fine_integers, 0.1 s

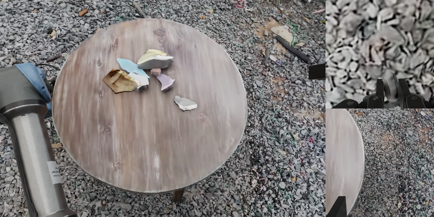R 374 -383 855, 48 1 -88, 0 -100 -1, 88. L 682 429 47, 0 -1 -100, -71 -71 0, 17. Camera 15 18 1409, 45 -6 -89, -3 -100 6
37449,-38328,85509,-30391,-11,-7679,8756,68181,42859,4747,28960,-11992,85,1701

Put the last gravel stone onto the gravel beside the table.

37450,-38327,85512,-30391,-11,-7680,8760,68214,42916,3577,28983,-12003,-65,20
